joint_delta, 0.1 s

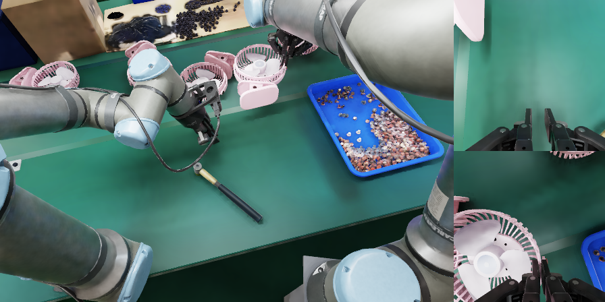R joints -67 -112 -91 -65 96 24, 620 -155 143, 0 10 -100, -2 -99 -10, 6. L joints -98 -90 -137 -35 72 63, 369 35 73, 9 -35 -93, -95 -30 2, 19. Camera -76 -102 738, 51 12 -85, 12 -99 -7

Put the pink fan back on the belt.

R466431600477498574494 L500500500500500500501
